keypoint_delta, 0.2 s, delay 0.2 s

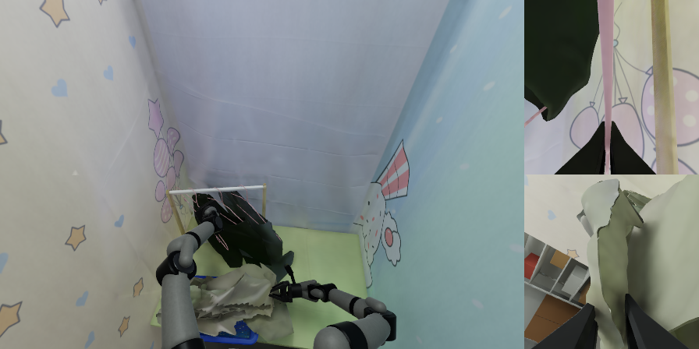R 24 1129 411, -100 2 -7, -2 83 56, 20. L -285 969 721, -54 61 58, -73 -1 -68, 3. Camera 1319, 0 71 70, 100 1 0

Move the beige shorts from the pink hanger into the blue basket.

R498512503500518510501485486 L500507500502497506495497500
